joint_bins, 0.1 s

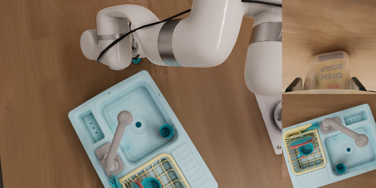R joints -16 53 -12 101 -26 92 -35, 366 -329 52, -78 -24 -57, 30 -96 0, 57. Camera 504 35 832, -4 -23 -97, -99 17 0

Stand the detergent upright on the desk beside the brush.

128 128 128 128 128 128 128 64
